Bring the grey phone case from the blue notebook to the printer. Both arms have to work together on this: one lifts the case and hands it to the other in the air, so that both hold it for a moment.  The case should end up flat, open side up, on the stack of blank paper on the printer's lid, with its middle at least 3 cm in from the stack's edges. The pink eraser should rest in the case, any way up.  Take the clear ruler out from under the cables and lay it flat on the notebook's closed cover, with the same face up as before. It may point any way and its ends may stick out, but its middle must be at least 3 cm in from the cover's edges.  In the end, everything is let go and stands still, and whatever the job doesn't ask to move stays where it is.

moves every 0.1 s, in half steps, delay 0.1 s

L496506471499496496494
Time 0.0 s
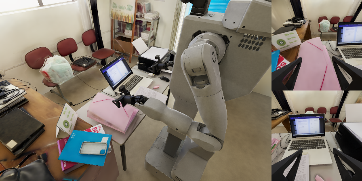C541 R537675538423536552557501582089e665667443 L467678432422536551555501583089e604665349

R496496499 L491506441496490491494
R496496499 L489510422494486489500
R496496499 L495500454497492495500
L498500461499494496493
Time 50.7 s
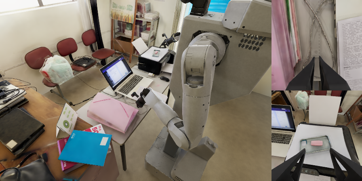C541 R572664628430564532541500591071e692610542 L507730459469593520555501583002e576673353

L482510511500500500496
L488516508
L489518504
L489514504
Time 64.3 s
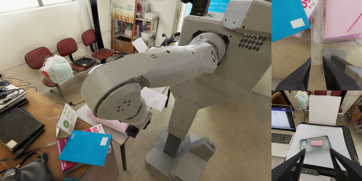C541 R572664628430564532541500591071e692610542 L490694366466592519546499589033e493551303

L458500475500498502490
L457506469500496500490
L445512456496494501490
L464508468
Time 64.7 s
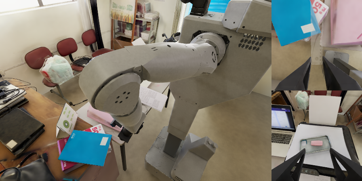C541 R572664628430564532541500591071e692610542 L480696359464592517542500591033e492547305

L466510475500498500490
L463516470500498498490
L450524453496496497490
L467516469e511510486
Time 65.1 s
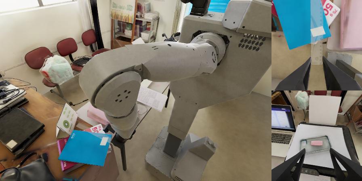C541 R572664628430564532541500591071e692610542 L470698352464592515541500591033e493547304

L473518474500498498490e512518482
L468522475500498498490
L462524468498496500490
L470520476
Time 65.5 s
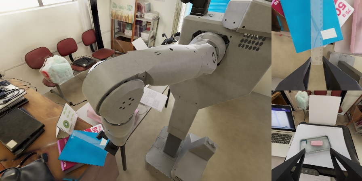C541 R572664628430564532541500591071e692610542 L463703344464593513538501592033e495550302

L488524489
L499528496
L506528499
L506524499501500496490
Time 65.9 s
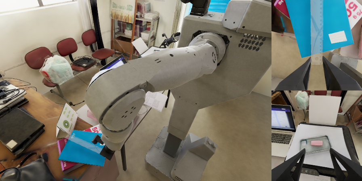C541 R572664628430564532541500591071e692610542 L460707342465593513537501593033e496554300

L504518501
L504510503
L507510504
L509514506
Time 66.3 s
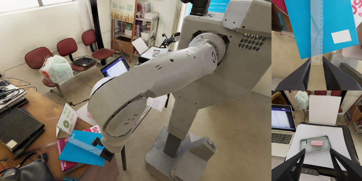C541 R572664628430564532541500591071e692610542 L460709342465593514537500593033e497558298

L507518505
L509514504
L510508502
L507504504
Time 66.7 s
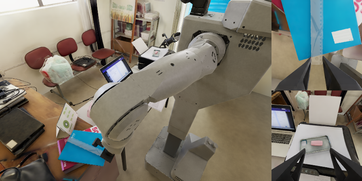C541 R572664628430564532541500591071e692610542 L460712342466593514537499593033e497561297

L507502504
L505500505
L505500505
L505500503
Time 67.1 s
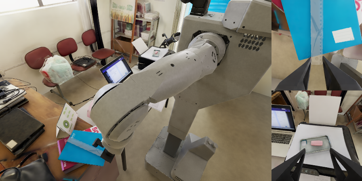C541 R572664628430564532541500591071e692610542 L460712342466593514537500593033e497561297

L504500503
hold
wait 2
L502500500500500500518
L500500500500500500518
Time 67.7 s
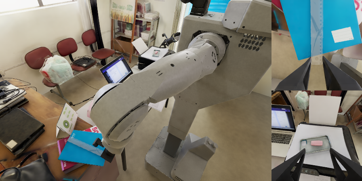C541 R572664628430564532541500591071e692610542 L460712342466593514537500593033e497561297

L500500500500500500517
hold
hold
hold
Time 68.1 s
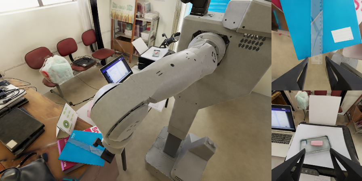C541 R572664628430564532541500591071e692610542 L461712342466593514537500593050e497559298

hold
L504468499501500504500
L507464497
L503436495500500508500
L492432498508500522500
L497432505513502529500
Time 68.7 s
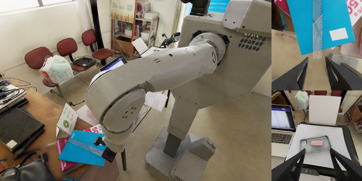C541 R572664628430564532541500591071e692610542 L462702342459590516537500593050e495552300

L500444502510500531500
L502450502513500529500
L503470507509500516500
L498490502
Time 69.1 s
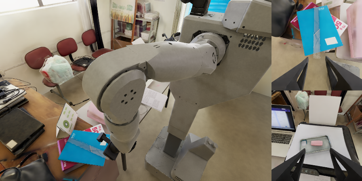C541 R572664628430564532541500591071e692610542 L464694341444580522537500593050e495545302

L493496503
L493496503
L496496501
hold
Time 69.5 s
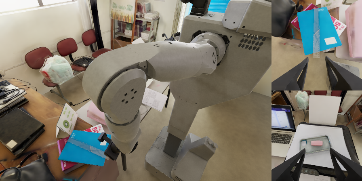C541 R572664628430564532541500591071e692610542 L463693342444579523537500593050e496545302

hold
hold
hold
hold
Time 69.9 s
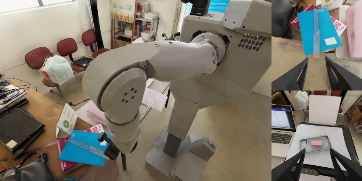C541 R572664628430564532541500591071e692610542 L463693342443579522537500593050e496545302

hold
hold
hold
hold
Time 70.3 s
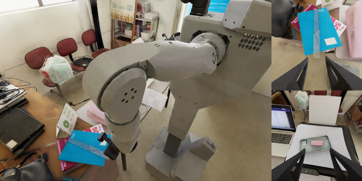C541 R572664628430564532541500591071e692610542 L463693342443579522537500593050e496545302

hold
hold
hold
hold
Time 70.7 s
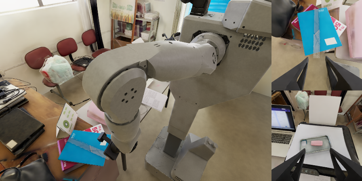C541 R572664628430564532541500591071e692610542 L463693342443579522537500593050e496545302

done
